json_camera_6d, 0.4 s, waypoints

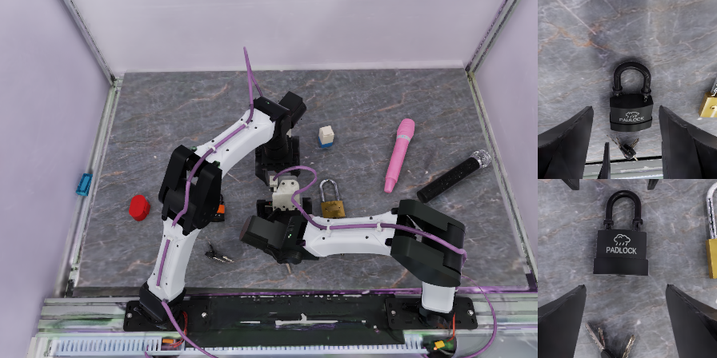R 41 95 995, 3 -44 90, 100 -5 -6, 73. L 28 0 1038, 11 42 90, 99 -4 -10, 59. Camera 979, -3 -47 -88
{"right": {"position": [0.041, 0.095, 0.995], "rotation": [-0.068, -0.898, -0.434, 0.997, -0.048, -0.057], "gripper": 0.073}, "left": {"position": [0.028, 0.000, 1.038], "rotation": [0.006, -0.906, 0.424, 0.994, -0.039, -0.098], "gripper": 0.059}}

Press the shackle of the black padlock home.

{"right": {"position": [0.038, 0.081, 0.996], "rotation": [-0.033, -0.868, -0.495, 0.998, -0.003, -0.061], "gripper": 0.075}, "left": {"position": [0.028, 0.005, 1.037], "rotation": [0.018, -0.896, 0.443, 0.994, -0.031, -0.103], "gripper": 0.057}}
